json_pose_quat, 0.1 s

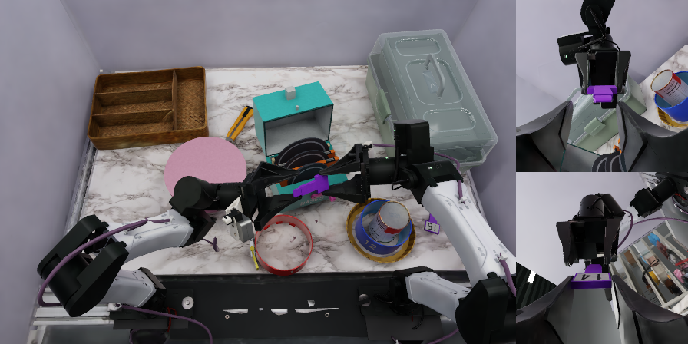R 198 -104 275, 10 96 -27, -60 -16 -78, 38. L 175 -30 290, -14 -95 28, -59 -14 -79, 45. Camera -156 38 956, 48 0 -88, -1 -100 -1
{"right": {"position": [0.198, -0.104, 0.275], "rotation": [0.584, -0.745, 0.283, 0.154], "gripper": 0.038}, "left": {"position": [0.175, -0.030, 0.290], "rotation": [0.292, 0.134, -0.585, 0.744], "gripper": 0.045}}

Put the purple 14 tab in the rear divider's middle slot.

{"right": {"rotation": [0.584, -0.745, 0.282, 0.154], "gripper": 0.000}, "left": {"position": [0.169, -0.044, 0.290], "rotation": [0.296, 0.131, -0.587, 0.742], "gripper": 0.046}}
